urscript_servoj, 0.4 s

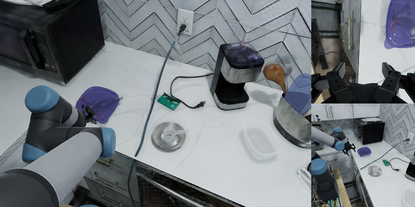R joints -156 -105 147 -151 -100 -71, 284 225 121, 36 -3 -93, 93 6 36, 70. Camera -82 -212 838, 61 29 -74, 42 -91 0
servoj([-2.7261, -1.8377, 2.5736, -2.6331, -1.7440, -1.2372])
rq_move(45)

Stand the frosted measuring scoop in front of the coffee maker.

servoj([-2.7734, -1.8766, 2.5375, -2.5329, -1.7083, -1.2942])
rq_move(44)
